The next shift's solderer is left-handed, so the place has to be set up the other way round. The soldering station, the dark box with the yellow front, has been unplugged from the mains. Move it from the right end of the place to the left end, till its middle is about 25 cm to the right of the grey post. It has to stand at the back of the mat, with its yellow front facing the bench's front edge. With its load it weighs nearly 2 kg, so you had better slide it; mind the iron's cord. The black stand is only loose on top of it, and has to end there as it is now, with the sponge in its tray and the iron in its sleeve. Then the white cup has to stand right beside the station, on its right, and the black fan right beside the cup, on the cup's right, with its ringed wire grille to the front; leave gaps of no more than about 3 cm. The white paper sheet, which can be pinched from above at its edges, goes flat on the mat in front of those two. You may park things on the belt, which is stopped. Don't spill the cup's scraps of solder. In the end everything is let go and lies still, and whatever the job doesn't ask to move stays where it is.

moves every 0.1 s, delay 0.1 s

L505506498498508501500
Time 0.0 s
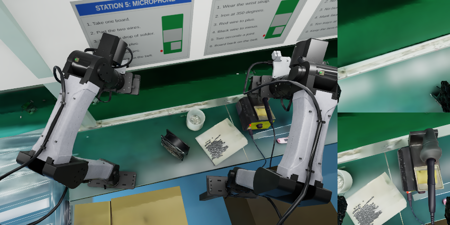C562 R580632341504586550600499493094 L458636350503590543599502490094

L511511496496516502500
L515516495494523503492
L519518494493527503492
L521519494493529503492
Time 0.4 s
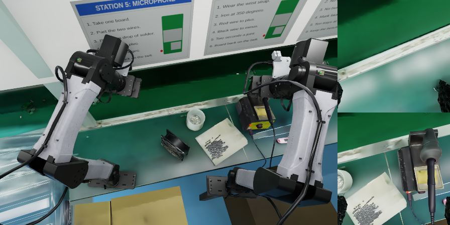C562 R580632341504586550600499493094 L460639349505592539597504478089

L522519493493530503500
L523518492493531502495
L523517491493531501500
L523518489494532500500
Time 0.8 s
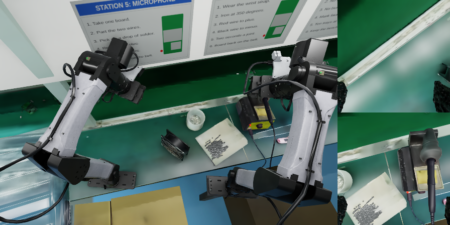C562 R580632341504586550600499493094 L465644347511595530588505454082

L523518488494532499500
L523517487494532499500
L523516487494532498500
L523517486494533498500
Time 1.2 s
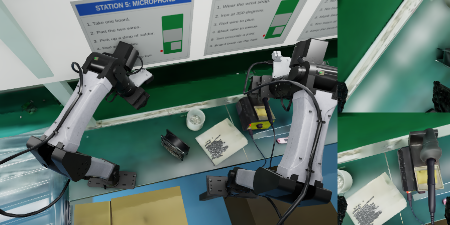C562 R580632341504586550600499493094 L470650344517596521572502431081

L522517484494532497500
L522516483494532495500
L522515483494532494500
L522514482495532493500
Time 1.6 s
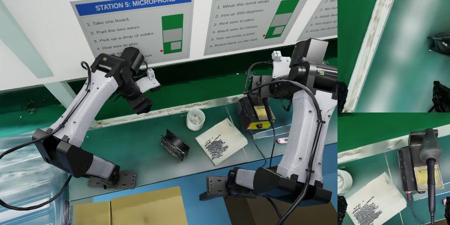C562 R580632341504586550600499493094 L474654341522597511550498414081

L522514481495533493500
L522514479494533492500
L521513479494532492500
L521513478494531491500
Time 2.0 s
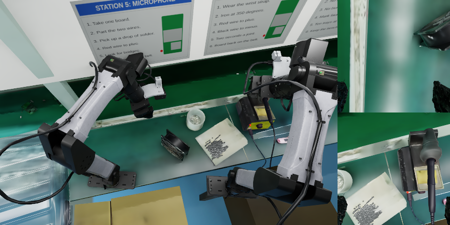C562 R580632341504586550600499493094 L479659338528596500524493403081

L520512477495531489500
L520511476495531488500
L519510476495531487500
L520509475494531487500
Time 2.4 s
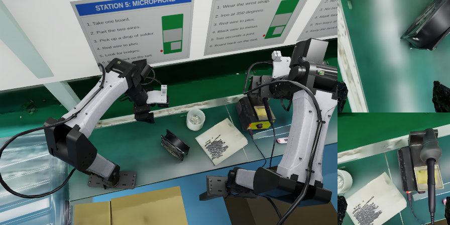C562 R580632341504586550600499493094 L484663334533594490496491401081

L519508475494530487500
L519508474495530485500
L517507473495529484500
L513504477495521487500
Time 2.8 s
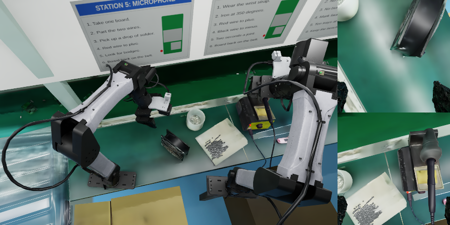C562 R580632341504586550600499493094 L488666329538590479468491406081

L513502479495519487500
L513501479495518487500
L512502478494518488500
L510501480494514491500
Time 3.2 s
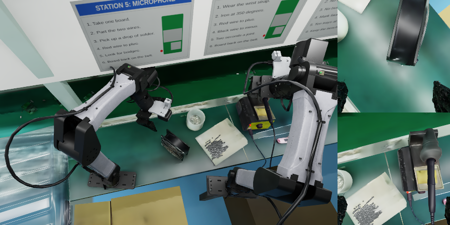C562 R580632341504586550600499493094 L490668326542586472451496413081

L509500481494512491500
L508500481493512491500
L508501480493513491500
L509501479493513491500
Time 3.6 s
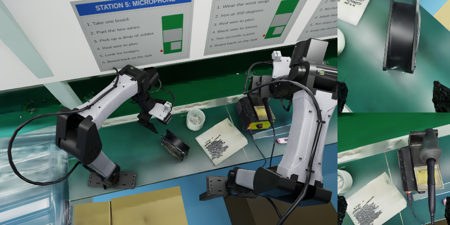C562 R580632341504586550600499493094 L492669324544584468441500419081

L507500480493511492500
L505498483493508494500
L504498485493505496500
L503498486492503497500
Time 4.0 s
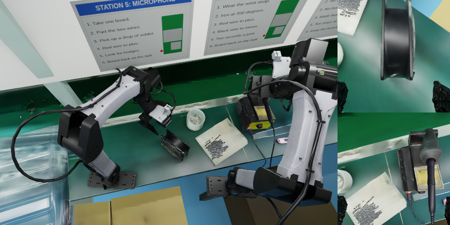C562 R580632341504586550600499493094 L493670323545581464434503425081

L503497486492502497500
L503497486492502498500
L501498487493502499500
L499498489494501500500
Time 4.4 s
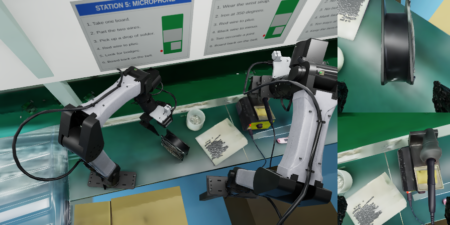C562 R580632341504586550600499493094 L495669322547580462433504426081

L497498491495500501500
L497499494496500501500
L498499497
L498500499
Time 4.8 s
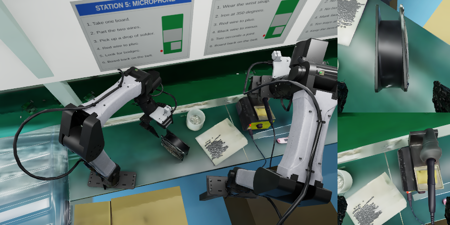C562 R580632341504586550600499493094 L495669319547577458432501426081

hold
hold
hold
hold
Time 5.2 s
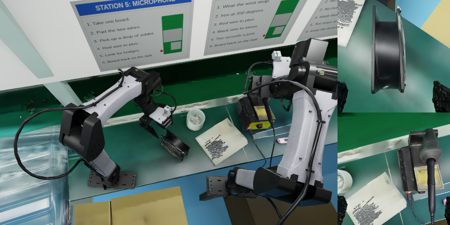C562 R580632341504586550600499493094 L494669319546577457432500427081

hold
L507511495
L515521489
L520528486
L523525492504497498500
L523519499506495496500
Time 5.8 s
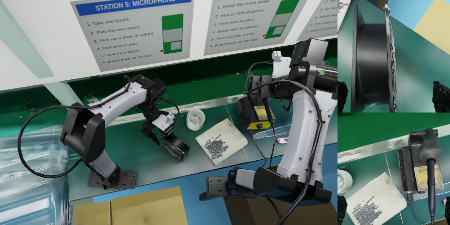C562 R580632341504586550600499493094 L496676312542577452430494429081

L519509505506495495500
L518505506507496495500
L517503505506496495500
L515505502505497496500
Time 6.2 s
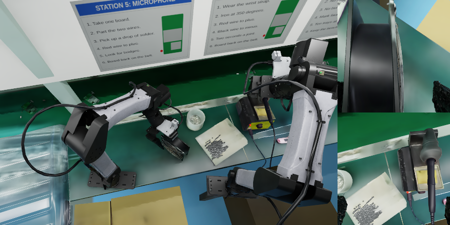C562 R580632341504586550600499493094 L499682311542577453431494428081

L514503502505497496500
L514502503505497495500
L513502503505497495500
L513502503505497495500
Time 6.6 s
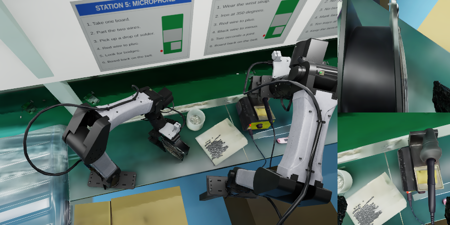C562 R580632341504586550600499493094 L501684309542578453431494428081

L513501503505497495500
L512498504505498495500
L511496505505498495500
L510494506505498495500
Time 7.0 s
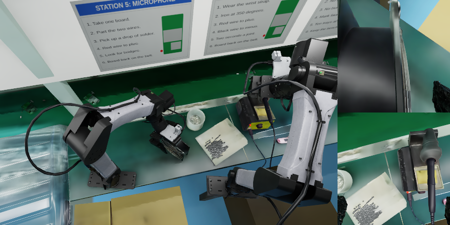C562 R580632341504586550600499493094 L502686308543578454432494427081

L509494506505498495500
L508494506504498496500
L508494505504498496500
L507494505504498496500
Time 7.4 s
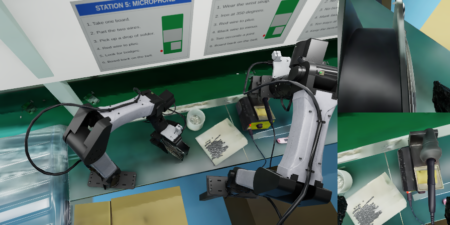C562 R580632341504586550600499493094 L503686309544578455432496427081

L505495503503499497500
L503497502
hold
hold
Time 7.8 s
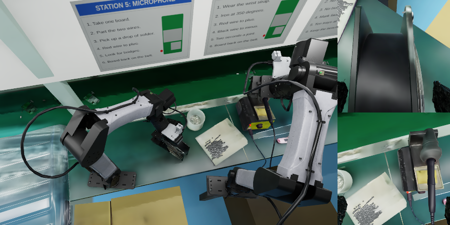C562 R580632341504586550600499493094 L505685310546578458433500426081

hold
L500501500500500500494
L500501500500500500494
L499501500500500500488
L499501499500500500488
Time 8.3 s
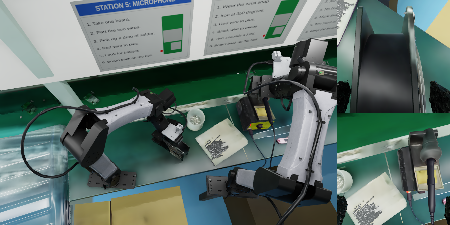C562 R580632341504586550600499493094 L505685310547578458433500426074

L499501499500500500488
L500500500500500500488
L500500500500500500488
L500499500500500500488
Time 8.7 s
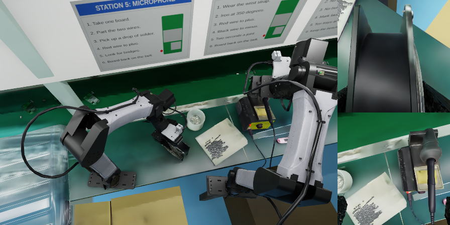C562 R580632341504586550600499493094 L505685310546578458433500426055

L500499501500500500488
L500499500500500500488
L500499500500500500488
L499500499499501500488
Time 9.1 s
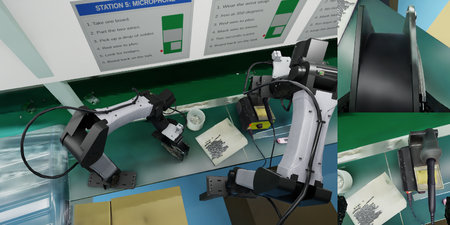C562 R580632341504586550600499493094 L505685310547578459434501425042

L499501499499501501488
L499501498499501500494
L499500498499501500494
L498493498499501500494
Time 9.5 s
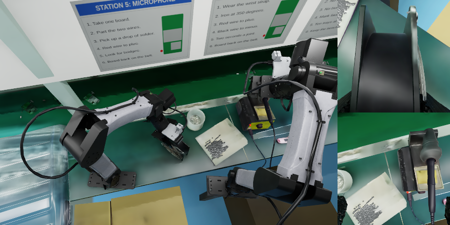C562 R580632341504586550600499493094 L505685310547578459434501425041

L497486498499501501504
L497478498
L497471499
L501473501
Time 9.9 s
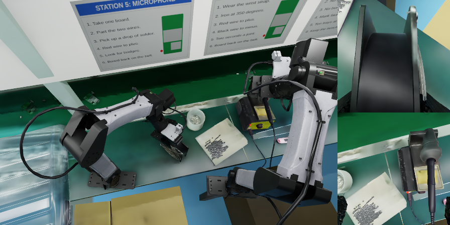C562 R580632341504586550600499493094 L503684309544579457433498426041

L503478502501500496500
L503483501501500496500
L503483502502500496500
L504483503502499496500
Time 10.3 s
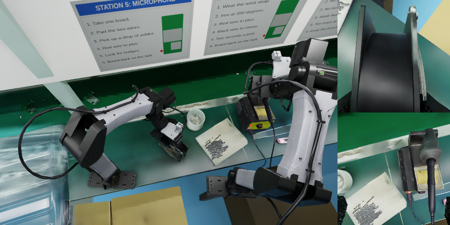C562 R580632341504586550600499493094 L503682309543579456433496426041

L504483503502499495500
L504485503502499495500
L503488501502500496500
L503492500
